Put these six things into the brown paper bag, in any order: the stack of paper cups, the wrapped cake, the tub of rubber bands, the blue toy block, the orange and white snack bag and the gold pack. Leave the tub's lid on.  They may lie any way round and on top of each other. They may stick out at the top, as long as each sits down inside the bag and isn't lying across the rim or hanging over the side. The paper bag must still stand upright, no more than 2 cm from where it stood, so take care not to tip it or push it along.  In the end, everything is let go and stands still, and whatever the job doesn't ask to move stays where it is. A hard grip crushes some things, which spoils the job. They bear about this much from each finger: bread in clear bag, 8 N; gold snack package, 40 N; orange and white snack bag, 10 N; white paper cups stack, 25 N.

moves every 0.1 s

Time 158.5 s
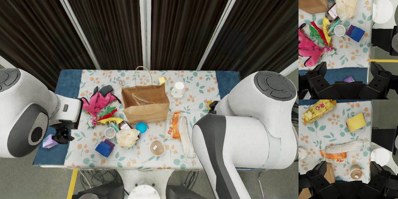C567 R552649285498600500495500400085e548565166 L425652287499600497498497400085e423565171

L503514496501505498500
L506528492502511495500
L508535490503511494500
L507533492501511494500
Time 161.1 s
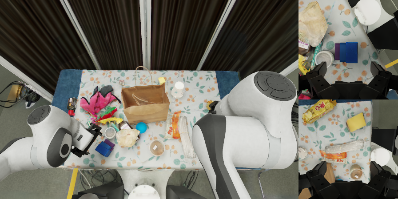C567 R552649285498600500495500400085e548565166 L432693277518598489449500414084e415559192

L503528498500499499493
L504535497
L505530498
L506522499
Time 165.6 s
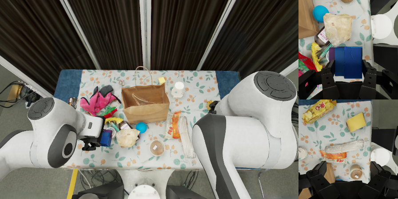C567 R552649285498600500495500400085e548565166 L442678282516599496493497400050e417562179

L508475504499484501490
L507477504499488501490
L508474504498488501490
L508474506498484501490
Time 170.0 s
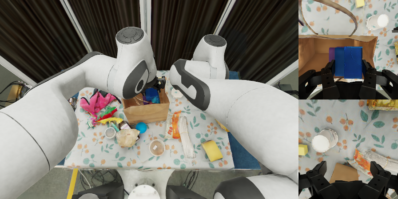C567 R542683340493600496548500413085e547566237 L498660327515599502598485515050e434560226

R494518531499492501500 L500529500
R494518531499492501500 L500529500
R495519531499492501500 L500530500
R495519530499492501500 L500530501
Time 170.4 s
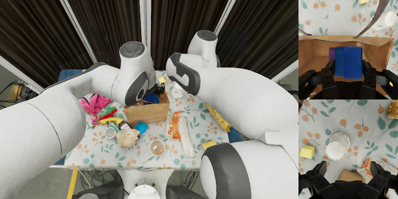C567 R539691352493600494558499419085e546573249 L498673327515599502598485515050e434562232

R494518530499492501500 L500530501
R497510519499495501500 L499532501
R500502506 L499534500
R501497498 L499529500
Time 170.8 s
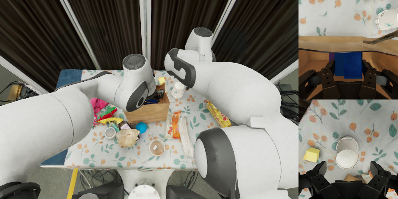C567 R538694359492599493563499422085e546579256 L498686326515599502598485515050e434565239

R500498499 L500524501
L499518501
L499517500
L500514500
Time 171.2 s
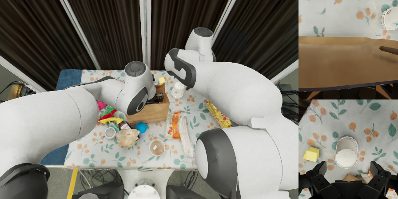C567 R538694358492599492563499422085e546579256 L498694326515599502598485515050e434567244

L499511501
L500508501
L499508500
L499508500
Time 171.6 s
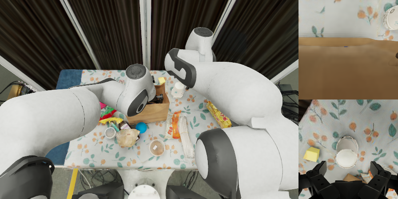C567 R538694359492599493563499422085e546579256 L498698327515599502598485515050e434569247

L499507500
L500507501
L500506501
L499503501
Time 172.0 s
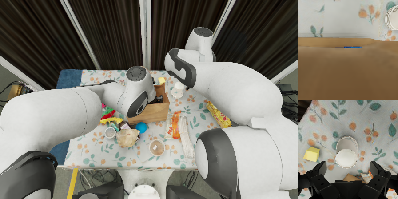C567 R538694359492599492563499422085e546579256 L498701326515599502598485515050e435570248

hold
L500499501500500500514
L500499500500500500512
L500499500500500500512
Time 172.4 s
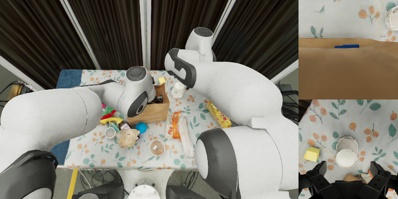C567 R538694359492599492563499422085e546579256 L498701327515599502598485515059e435570249

L499500499500500500505
L499500500
hold
hold
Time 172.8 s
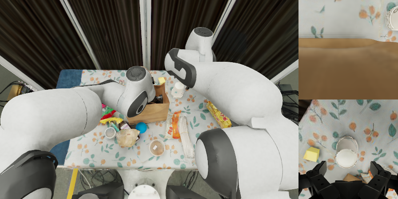C567 R538694359492599492563499422085e546579256 L498701327515599502598485515062e435570249

hold
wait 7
R499503501500501500487
R499506501500501500487
R499507502500500500491
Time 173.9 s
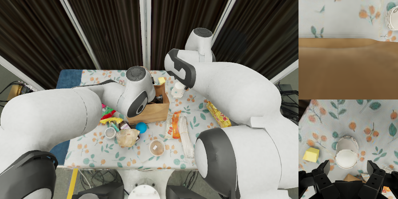C567 R538696359492599492562499422072e546579256 L498701327515599502598485515062e435570248

R499507502
R498507502
R498507502
R499507502
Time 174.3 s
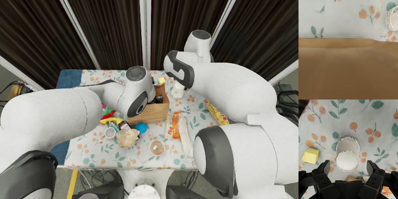C567 R538698359492599492563499422072e546580258 L498701327515599502598485515062e435570248

R499507502
R499506501
R499507501
R499507501
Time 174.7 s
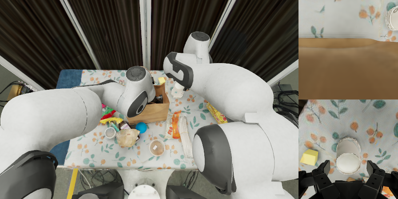C567 R537700359492599492563499422072e546581259 L498701327515599502598485515062e435570248

R499507500
R499507500
R499507500
R499507500
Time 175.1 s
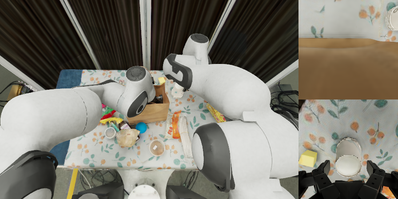C567 R537703359492599492563499422072e546582260 L498701327515599502598485515062e435570248

R499508500
R499508500
R499506500
R499504500501500500484
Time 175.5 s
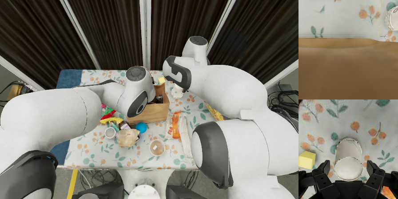C567 R537706359492599492563499422070e546583260 L498701327515599502598485515062e435570248

R499501500501500500484
R499500500501500501488
R500500499
hold
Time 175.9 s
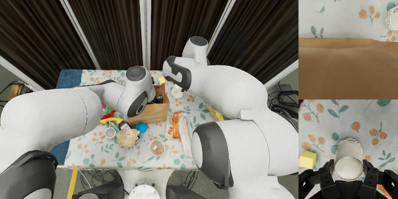C567 R537706359491599493563500422056e546583260 L498701327515599502598485515062e435570248

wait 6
R499501500
R499503500
R499504500
R499505500
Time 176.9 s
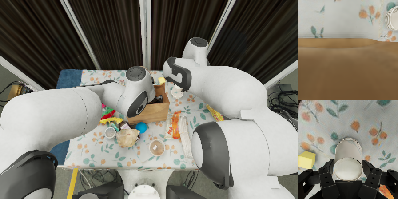C567 R537707359491599493563500422056e546583260 L498701327515599502598485515062e435570248

R499505501
R499504501
R499504501
R499505501
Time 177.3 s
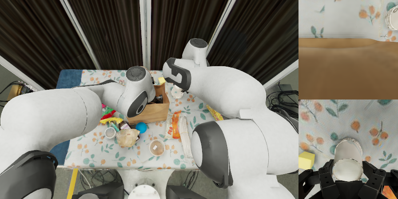C567 R537708359491599493563500422056e546584261 L498701327515599502598485515062e435570248

R499506501
R500500500
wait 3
R500493500
R500485500
R500479500
R500478500
R501481500
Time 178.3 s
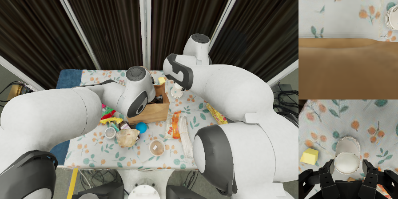C567 R537701359491599493563501422056e546581258 L498701327515599502598485515062e435570248

R501482500
R501488500
R500495500
hold
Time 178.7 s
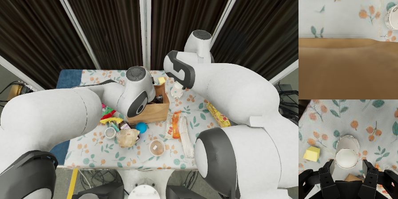C567 R537697358491599493563500422056e546579256 L498701327515599502598485515062e435570248

hold
R501498502
hold
hold
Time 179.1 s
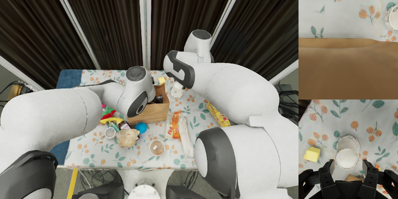C567 R537697359491599493563500422056e546579256 L498701327515599502598485515062e435570248

hold
hold
R500503500501500498516
R500506501502500496516
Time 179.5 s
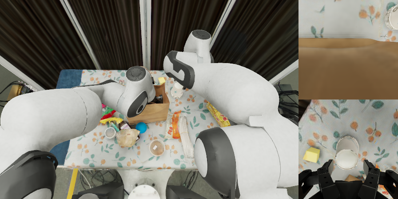C567 R537697359493600494563500422064e546579257 L498701327515599502598485515062e435570248

R499507501502500496512
R499507500502500497500
R501506501503500497500
R501506500503500497500
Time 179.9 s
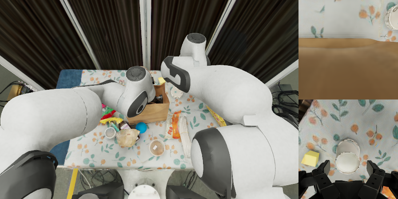C567 R537700359497600497563499422072e545580257 L498701327515599502598485515062e435570248

R499507499502500498500
R500506500502500498500
R501505501
R500507500
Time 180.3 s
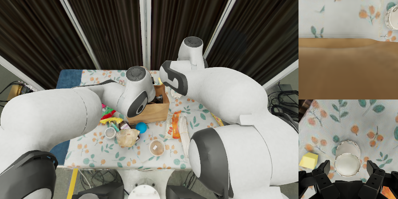C567 R537702359500600499563499422072e544580257 L498701327515599502598485515062e435570248

R500507500
R501506500
R500506500
R499506500
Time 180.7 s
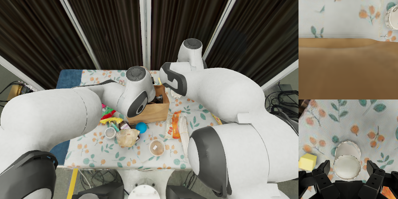C567 R537704359500600499563499422072e544581258 L498701327515599502598485515062e435570248

R499506500
R499504500500500500484
R499500500500500500484
R499499500500500500488
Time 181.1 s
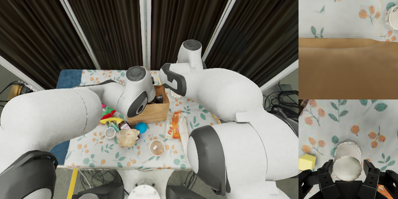C567 R537706359500600499563499422057e543582259 L498701327515599502598485515062e435570248

hold
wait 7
R500502500
R500503500
R500504501
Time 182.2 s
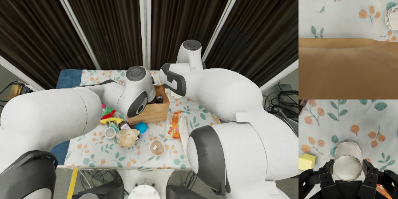C567 R537706359500600498563499422056e543582259 L498701327515599502598485515062e435570248

R500505501
R500505501
R500505501
R500505501
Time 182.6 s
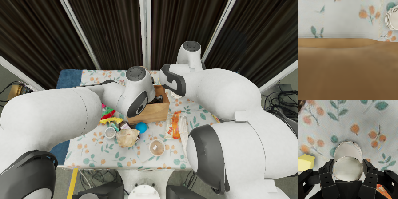C567 R537708359500600499563499422056e543582259 L498701327515599502598485515062e435570248

R500506501
R500507501
R500507501
R500509501
R500500500
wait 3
R500493500
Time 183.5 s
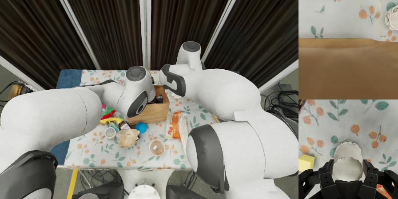C567 R537708359500600499563499422056e543582259 L498701327515599502598485515062e435570248

R500485500
R500480500
R500481499
R500484500
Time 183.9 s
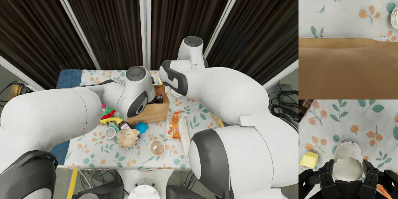C567 R537700359500600499563499422056e544579256 L498701327515599502598485515062e435570248

R500483500
R501489500
R501496500
R501503501
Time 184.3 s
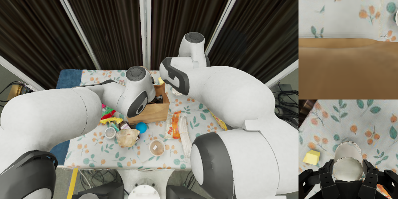C567 R537696359500600499563499422056e544577254 L498701327515599502598485515062e435570248

R500502501
hold
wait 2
R501479501501496500500 L500487500
R501457501502491501500 L500475500
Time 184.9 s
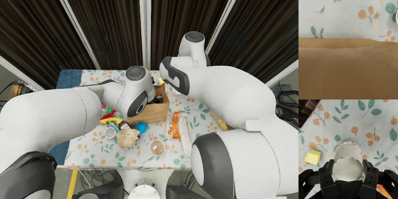C567 R537692360500600500566500425056e544576253 L498698327516599503598484515062e434569246

R501441499501489502500 L500456499
R502443497500490502500 L500449498
R501452499500490502500 L500446499
R500451500501490502500 L500448499
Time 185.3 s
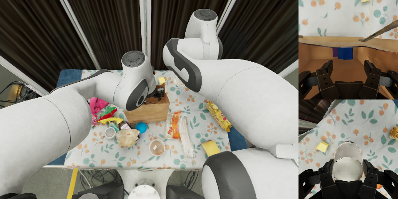C567 R538672360498600501575502434056e546570245 L498680327515599503598485515062e434563235

R500448499501490502500 L500449500
R501447498500490502500 L500449499
R499449498500489502500 L494450497
R498449498500489502500 L488452496499499501500
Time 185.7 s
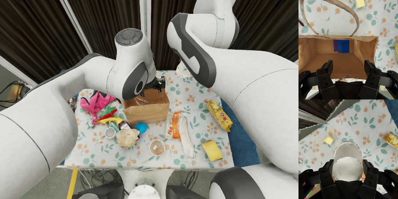C567 R538647359496600503585505448056e547566238 L497657326515599503598485516062e434560224

R491458493500489502500 L476472492
R486468489500489502500 L469490490
R483475489500489502500 L464503488500500501500
R490485493500494501500 L479501493
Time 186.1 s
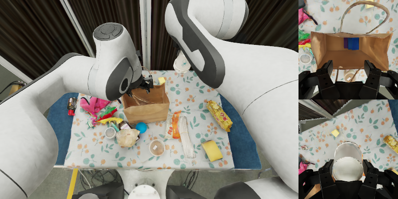C567 R533634356493600503592507462056e547564234 L484652323513599502598487516062e433558214

R484491490500494502500 L482496493
R475496485500490502500 L476498491
R467493479501488502500 L463500489499500501500
R480492485501493501500 L476499492
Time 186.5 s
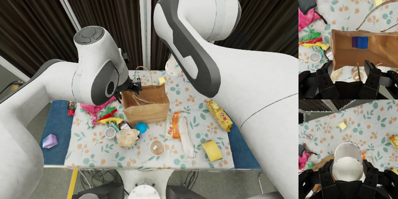C567 R523630350491600502596509474056e545563230 L474652320512599502598488516062e432558207

R482500486500494502500 L482498492
R477506486500493502500 L476499491
R467506480500491502500 L464498488500500501500
R477501485501494501500 L476498491
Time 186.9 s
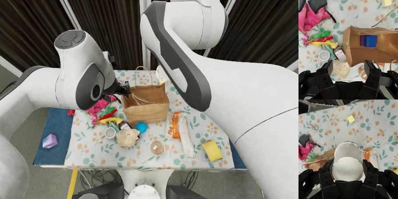C567 R513632344489599501598511484056e544561225 L463651316511599502598489516062e432558202

R481502486500494502500 L481499492
R477504486500493502500 L475500492500500501500
R467505479500491502500 L463499489
R477502485501494501500 L475497491500500501500
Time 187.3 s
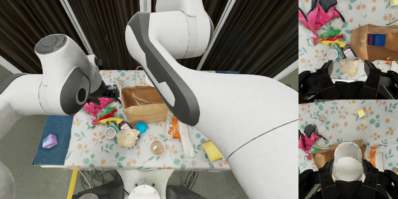C567 R504633338487599500599512493056e543560222 L453651313510599502598490516062e431558197

R481503486500494502500 L479498492499500501500
R478505486500493502500 L475499492499500502500
R467505480500491502500 L464499490
R477502485501494501500 L475498491
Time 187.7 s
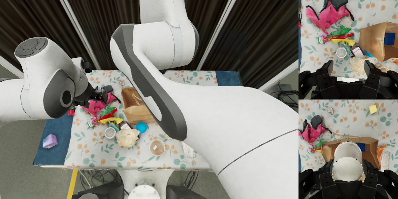C567 R492634331486599499599514505056e542560219 L441651310509600501598491517062e431559193

R481504487500495502500 L478498491500501501500
R478508486500493502500 L473499491
R468510480499491502500 L463499489500500502500
R480505487500495501500 L476499492
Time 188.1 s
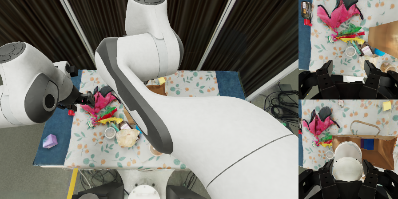C567 R482637325484599497598516514056e541559218 L430651306507600501598493516062e431559189

R495507496 L481498492
R502513500 L475498491
R497519497500499500500 L462498488500500501500
R496512498 L476499492
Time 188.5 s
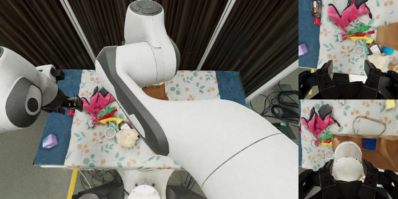C567 R482641324484599497598516515056e540559218 L420650303506600501598494516062e431560186

R499513500 L481499493499500502500
R500519500 L475499492
R500527500 L462499488
R499517500 L476498492
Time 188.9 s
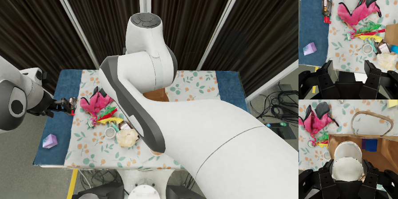C567 R482650324484599497598516515056e540560220 L408650299505600501599495517062e431560185

R499516500 L480499492500500501500
R500522500 L476499492
R500533499 L463499488500500502500
R499522500 L476499492
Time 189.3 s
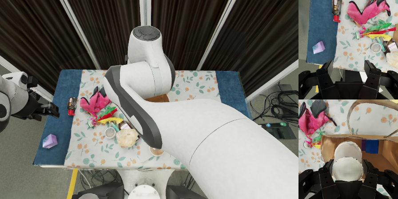C567 R482659324484599497598516515056e539561222 L397650296503600501599497516062e432561184

R499516500 L480498493
R499520500 L475499492500500501500
R500532499 L462499488500500501500
R499523500 L476499493
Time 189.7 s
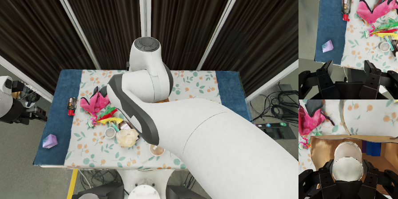C567 R482669324484599497598516515056e538562226 L386650292502600501599498516062e431561184

R500517500 L480499495499500501500
R500519500 L474499493
R500532500 L462499489499500502500
R499523501 L476498493
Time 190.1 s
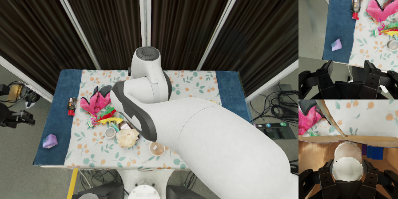C567 R482678324484599497598516515056e538563230 L375650289500600500599500516062e431560185

R499520500 L494499500
R500523499 L503500502
R500531499
R500530501
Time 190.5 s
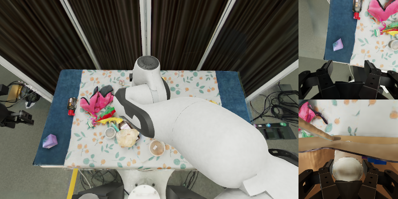C567 R482689324484599497598516515056e536566235 L375650289499600500599501516062e431560185

R499519501
R499516500
R500514499
R500511500
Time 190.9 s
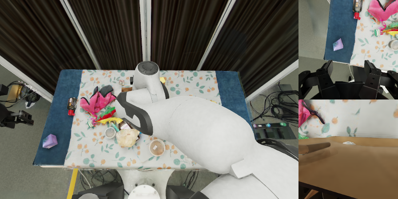C567 R482694324484599497598516515056e536567238 L375650289499600500599501516062e431560185

R500508500
R500508500
R500509500
R500508500
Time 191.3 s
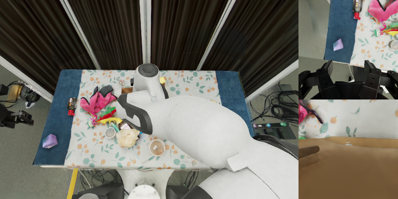C567 R482698324484599497598516515056e535569240 L375650289499600500599501516062e430560185

R500508500
R500507500
R500504500
hold
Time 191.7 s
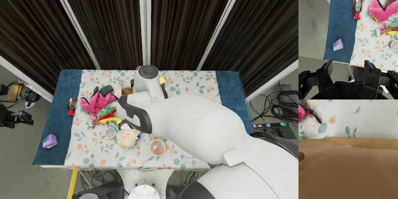C567 R482700324484599497598516515056e535569241 L375650289499600500599501516062e430560185

R501500500500499500510
R501500500500499500510
R501500500500500500507
hold
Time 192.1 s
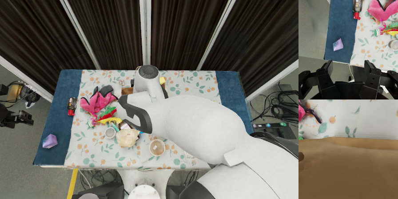C567 R482700324484599497597516515066e535569241 L375650289499600500599501516062e430560185

hold
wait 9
R500487500
R500473500500500501500
R500454499
